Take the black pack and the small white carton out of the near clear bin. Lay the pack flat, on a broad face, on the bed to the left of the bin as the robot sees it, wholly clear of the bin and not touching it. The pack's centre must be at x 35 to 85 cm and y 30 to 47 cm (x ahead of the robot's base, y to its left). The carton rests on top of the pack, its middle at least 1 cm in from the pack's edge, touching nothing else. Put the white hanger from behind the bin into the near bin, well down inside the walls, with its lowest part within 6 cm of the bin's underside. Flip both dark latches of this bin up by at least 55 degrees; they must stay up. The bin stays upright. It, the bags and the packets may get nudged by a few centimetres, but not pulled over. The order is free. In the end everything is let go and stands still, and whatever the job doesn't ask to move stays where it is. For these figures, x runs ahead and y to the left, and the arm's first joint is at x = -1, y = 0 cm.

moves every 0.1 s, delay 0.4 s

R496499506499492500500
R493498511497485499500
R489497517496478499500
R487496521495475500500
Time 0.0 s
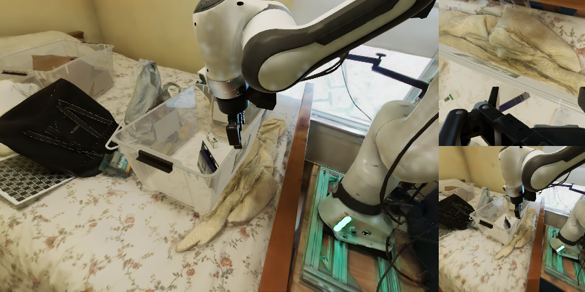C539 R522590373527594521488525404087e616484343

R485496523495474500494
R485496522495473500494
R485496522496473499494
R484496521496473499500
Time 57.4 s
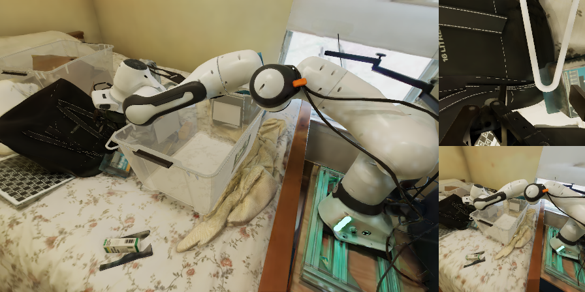C539 R397635420452587506586549483072e542559387

R498511503
R498509502
R498508502
R499509502
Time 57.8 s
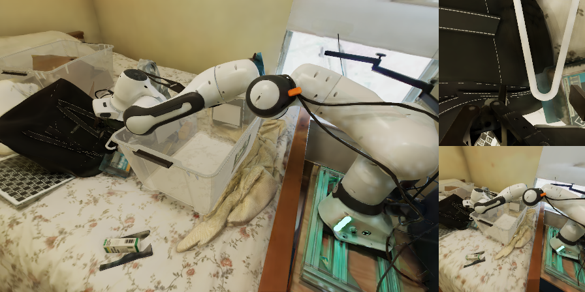C539 R396641420451587507585550483072e541565385

R499509502
R499507501
R499505501
R500502501
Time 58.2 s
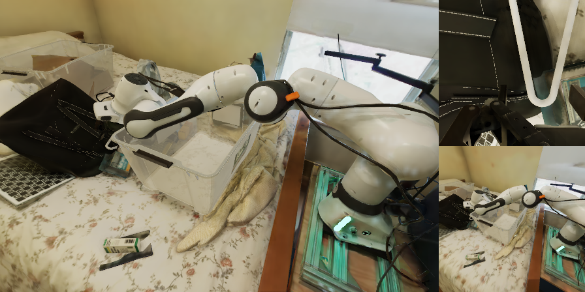C539 R396644420451587508585550482072e540568384

R500501501500500500460
R500500502500500500460
R500500501500500500460
R500501501500500500460
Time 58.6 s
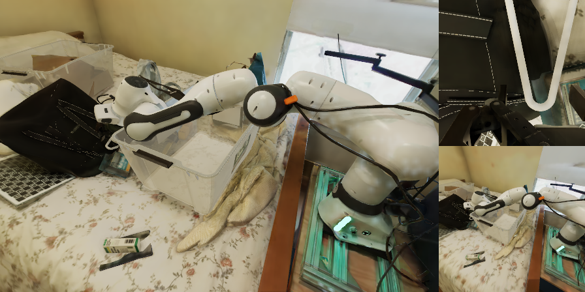C539 R396646420451587508585550481072e540570383

R501501500499500500460
R501501500499500500460
R501501499499500500460
R501500499499500500460
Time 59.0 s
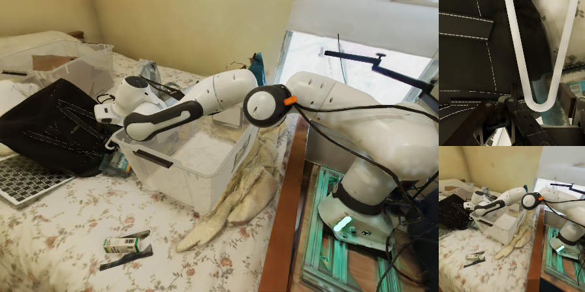C539 R396646420450586508584550481044e540571383

R501500499
R501500499
R501500499
R501500499
